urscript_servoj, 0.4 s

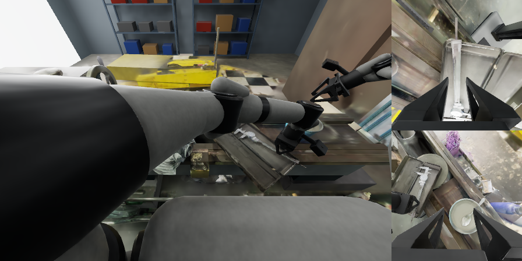R joints -35 70 -11 -82 20 24 -81, 559 -443 215, 33 47 -82, 82 -58 0, 62. L joints -64 -34 -82 -52 -10 30 -73, 395 -300 60, -4 -3 -100, -68 73 0, 36. Torso joints 704. Base. Camera 64 59 518, 70 0 -72, 0 -100 0
servoj([-0.6194, 1.2273, -0.1840, -1.4274, 0.3478, 0.4111, -1.4135]) # right
rq_move(78) # right
servoj([-1.1086, -0.5872, -1.4364, -0.9008, -0.1828, 0.5301, -1.2780]) # left
rq_move(153) # left
set_torso([0.704])
set_base([0.000, 0.000, 0.0000])

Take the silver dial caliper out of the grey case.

servoj([-1.0557, -0.6113, -1.4558, -0.8727, -0.2410, 0.5306, -1.2627]) # left
rq_move(172) # left
